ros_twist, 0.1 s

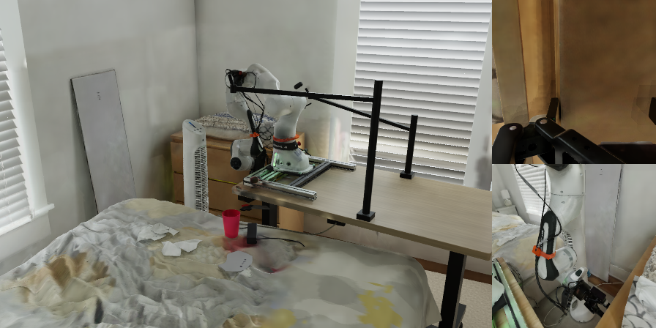R 337 -292 81, 14 -95 -29, -3 29 -96, 89. Camera -1172 2116 1073, 52 -78 -33, -83 -56 0

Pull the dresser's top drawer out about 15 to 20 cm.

twist: {linear: {x: -0.013, y: 0.077, z: 0.006}, angular: {x: 0.00, y: 0.00, z: 0.00}}
gripper: {position: 0.089}
